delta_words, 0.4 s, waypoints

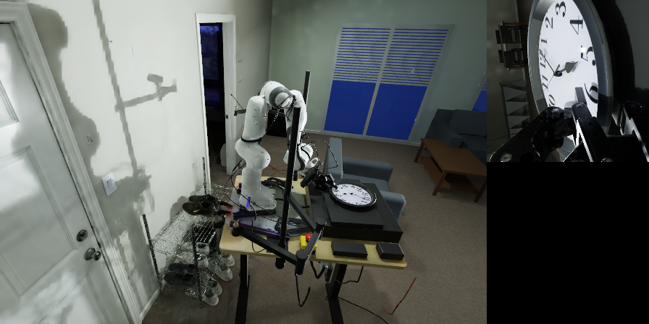R 537 862 1191, 81 45 -38, -41 90 18, 28. Camera 1012, 0 50 87, 100 -1 0

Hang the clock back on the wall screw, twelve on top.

R right 1 up 11 near 1 tipnear 1 tipright 2 close 28
